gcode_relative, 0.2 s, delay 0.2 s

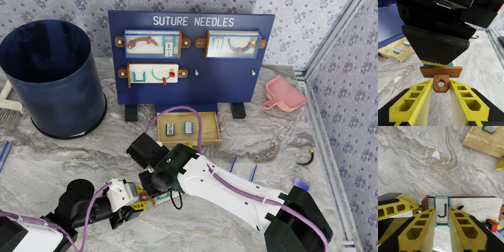R 274 -11 77, 22 10 -97, 38 -93 -1, 19. L 243 35 55, 35 -86 -36, -92 -38 0, 28. Camera -1 2 841, 51 -11 -85, -4 -99 11

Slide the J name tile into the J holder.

T1 G91 G1 X-3.8 Y-1.1 Z0.0 A0.0 B0.0 C0.0 S5.1
T2 G91 G1 X0.0 Y0.0 Z0.0 A0.0 B0.0 C0.0 S14.1
